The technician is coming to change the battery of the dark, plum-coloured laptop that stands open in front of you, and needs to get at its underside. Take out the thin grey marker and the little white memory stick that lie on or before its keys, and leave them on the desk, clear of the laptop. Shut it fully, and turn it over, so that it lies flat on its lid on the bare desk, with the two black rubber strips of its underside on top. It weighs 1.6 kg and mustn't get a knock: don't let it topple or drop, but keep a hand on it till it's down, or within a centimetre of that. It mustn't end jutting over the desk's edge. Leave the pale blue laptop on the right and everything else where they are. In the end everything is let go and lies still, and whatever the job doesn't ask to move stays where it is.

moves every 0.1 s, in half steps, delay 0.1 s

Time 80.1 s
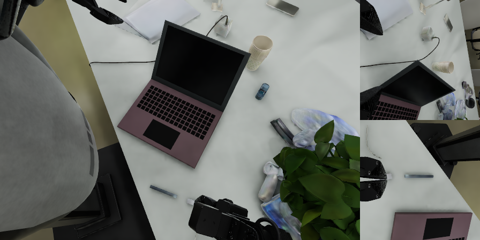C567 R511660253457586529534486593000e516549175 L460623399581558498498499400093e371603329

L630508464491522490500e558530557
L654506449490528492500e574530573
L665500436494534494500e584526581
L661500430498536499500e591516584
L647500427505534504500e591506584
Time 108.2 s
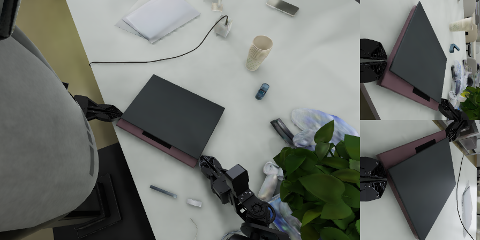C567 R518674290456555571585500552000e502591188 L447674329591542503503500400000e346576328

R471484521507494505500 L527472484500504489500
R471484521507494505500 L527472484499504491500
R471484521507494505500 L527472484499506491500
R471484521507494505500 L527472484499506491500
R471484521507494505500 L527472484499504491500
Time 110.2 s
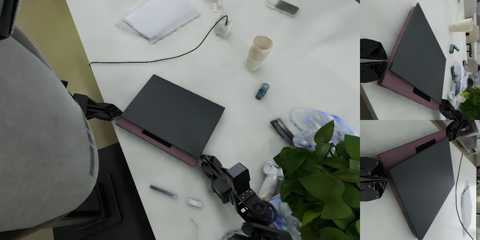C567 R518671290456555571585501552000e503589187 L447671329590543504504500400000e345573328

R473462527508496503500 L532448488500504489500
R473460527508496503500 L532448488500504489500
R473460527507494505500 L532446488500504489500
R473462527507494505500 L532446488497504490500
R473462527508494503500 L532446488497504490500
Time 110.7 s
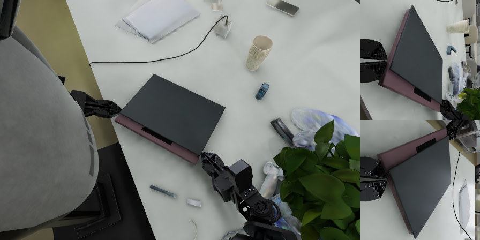C567 R519666291457555571586501551000e503587184 L447666330590543505505500400000e343570329

R472460526508496503500 L532446488500504489500
R472468526507494505500 L530452487500504489500
R472468526507494505500 L532454488500504489500
R473466528507494505500 L531452490499504491500
R472462530508494503500 L532446493499502491500
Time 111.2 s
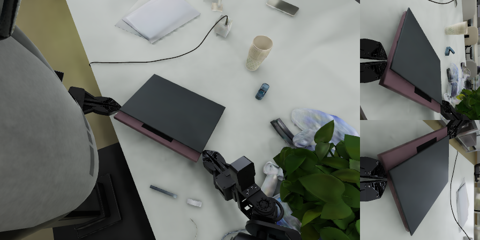C567 R519662292458556572587501550000e504585183 L448663331590544505506500400000e341566330

R472460530508496503500 L534446493500502489500
R473460528507496505500 L532446493500504489500
R473460528507494505500 L534446493499504491500
R473460528509494505500 L534446493499502491500
R472460530509494505500 L534446493500502489500
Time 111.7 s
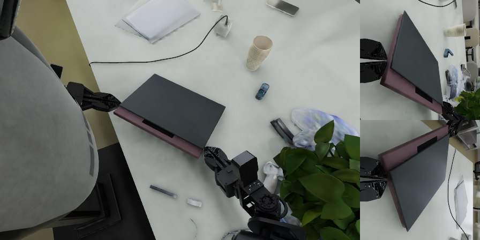C567 R520658294460556572587500549000e505583182 L449658333589545507508500400000e340562331

R470460530507494505500 L532446494500504489500
R471460528507494505500 L532446494500504489500
R471460528507494505500 L532446493499502491500
R471462528507494505500 L534448493497504490500
R472462530508494503500 L536448496498504489500
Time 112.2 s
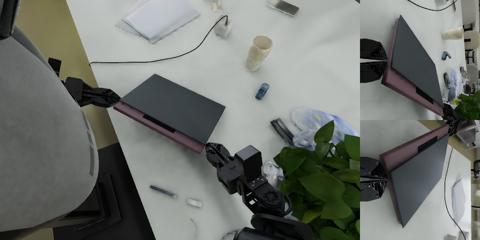C567 R521653296460556572588501548000e506582181 L450653335588546508509500400000e339558331

R471464532507494505500 L536448496500506489500e499492497
R473462533509494505500 L536448496500506489500
R473460533509492505500 L535446498500504489500
R473462535507492505500 L533448497500504489500
R473462535507492505500 L533448497500504489500
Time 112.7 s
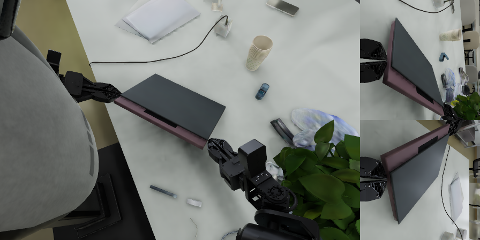C567 R522649298461557573588501547000e507581182 L451649337588546508509500400000e339555332

R471462534509492505500 L533448497500504489500
R471462534509494505500 L535448498500506489500
R471462532507494505500 L535450498500506489500
R471462532507492505500 L534450495500506489500
R473462535509492505500 L534450495498504489500
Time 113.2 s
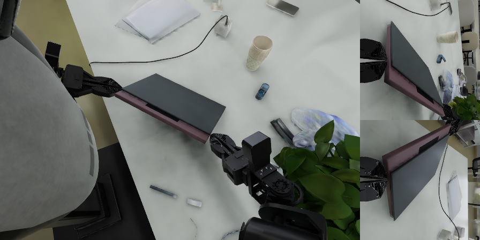C567 R524646301461557573588501547000e508580183 L453645340588546509509501400000e338552333

R472464537509492505500 L536452496498506489500
R472466537507492505500 L536452496500506489500
R472464537507492505500 L535452498500506489500
R470464536509492505500 L535450498500506489500
R470464536509492505500 L535452498500506489500
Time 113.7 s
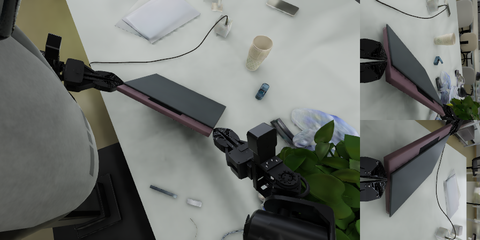C567 R526642304462557573588500547000e510580185 L454642343588546509510500400000e338550335

R470464536507492505500 L535452498500506489500
R472464537507492505500 L533450497499506491500
R472462537509490505500 L533450497499506491500
R470464536508490507500 L534452495500506489500
R471466534506492506500 L534454493500506489500
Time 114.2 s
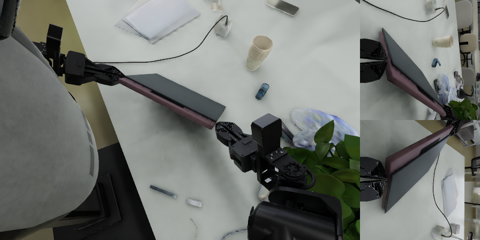C567 R527639307461556573588500547000e511580187 L456638347588546509510500401000e338548337

R471466534509492505500 L534454493500506489500
R473466535509492505500 L534454495498508489500
R474466537511492506500 L536454496498508489500
R474466537510492508500 L536454496500506489500
R472466537510492508500 L534454495500506489500
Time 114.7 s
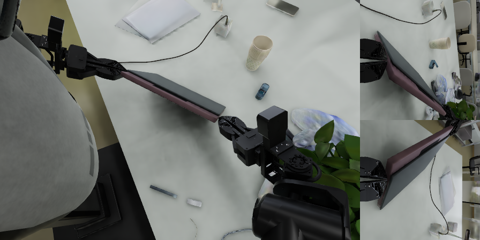C567 R529636311461555574588500547000e513580190 L458636350589546509510500401000e338547338

R472466537511492506500 L534454495500508489500
R474466537509492505500 L536452496500508489500
R474464537509492505500 L536452496500506489500
R475464535511492506500 L536452494500506489500
R475466535510492508500 L535454491500508489500
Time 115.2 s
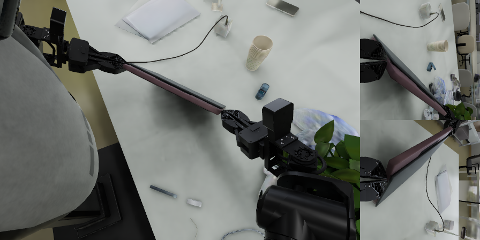C567 R531634314460553575588500547000e514580193 L460633354589546509510500401000e339546340

R476464538511492506500 L534452493500508489500
R473468533509492505500 L534456489498508489500
R471470532509492505500 L534458489498508489500e500508500
R475470535511492506500 L535458491500508489500e502510501
R474468537511490506500 L537456496500506487500
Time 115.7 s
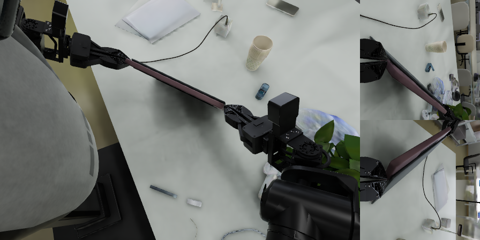C567 R533632318460551576589500547000e515581196 L461631357589545508510500400000e339546341

R476468538511490506500 L537456496500506487500
R476468538511492506500 L538456495500508489500
R475468540511492506500 L538458495500508489500
R476468538511492506500 L539456493500508489500
R476466538511492506500 L539456493500508489500
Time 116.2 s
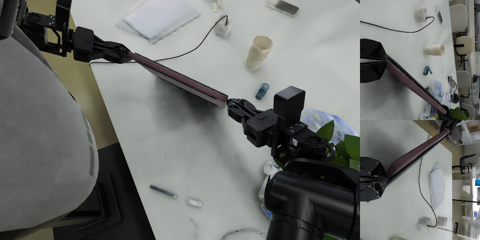C567 R535630322459549577588501547000e516582201 L463630361589545509510500401000e339547342

R475466540511492506500 L539456493500508487500
R475466540511492504500 L539456493500508487500
R473468539511490506500 L536456494500508489500
R471470534509490505500 L532458488500508489500
R468464529509492503500 L531452479500508489500
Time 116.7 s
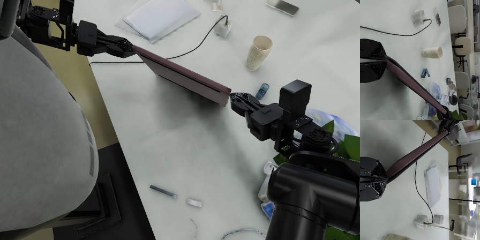C567 R537629326458547578588501547000e517582204 L466628365589544510510501401000e340547344

R468458525509492503500 L532446475498510487500
R466452524509490503500 L533442474498510487500
R464452523509490503500 L533442474498508487500
R467462516508494503500 L542432460499514485500
R463464508509496503500 L535438462499514485500
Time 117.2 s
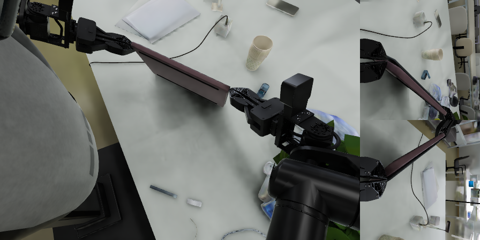C567 R537625326459546579589500546000e517582204 L467624365590543508509500400000e339546344

R449466507509496503500 L521460471500512489500
R448472503509496505500 L523458470498514487500
R448474503509494505500 L523456470500514487500
R448474503509494505500 L523458470500512487500
R448472503507496505500 L523458470498512487500
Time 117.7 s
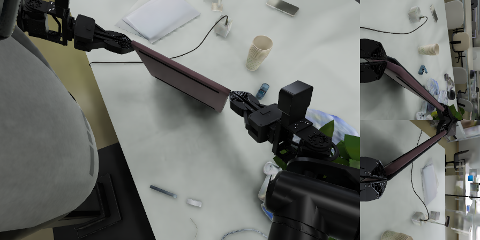C567 R534624323462545581590499543000e515581197 L465624364590543505505501400000e339544344

R447472504506496506500 L522458470498514489500
R446470504509494505500 L522458470500514489500
R448472503509494505500 L522456470500514487500
R451472506509494505500 L523458470498512487500
R450472508509494505500 L522460470498512489500
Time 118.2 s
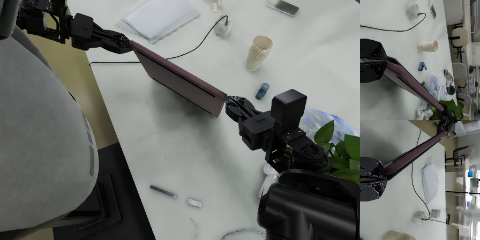C567 R532623319466545582592499539000e513581191 L464623363591542501501500400000e339543344

R449472505511496506500 L522460470498514489500
R448472503511496506500 L522460470500514487500
R449472501511496506500 L522462470500512487500
R451472501509496505500 L520464467498514489500
R451470501509496505500 L518464466498514489500
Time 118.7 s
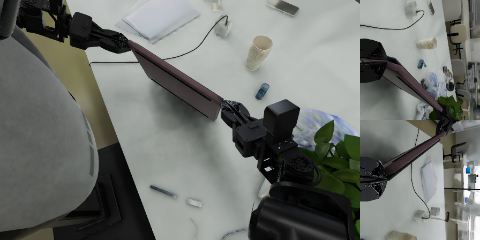C567 R528623315469543585594500535000e510580185 L463623363591542497497500400000e339542344

R450470503511496506500 L520464467498514487500
R452472504511496506500 L520464467498514487500
R453472502511496504500 L520466467498514489500
R453472502509496503500 L520464467500514489500
R457472508509494505500 L522464470500512489500
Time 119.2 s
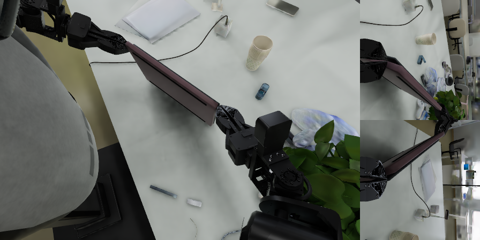C567 R525623312472542587595499531000e507579179 L462622361591540493493500400000e340542345

R457470508511494506500 L522464470498512489500
R454470505511496504500 L520464469498514489500
R453470502511498504500 L518466468498514487500
R453470502511498504500 L518466468498512487500
R453470502511496504500 L518468466500512489500
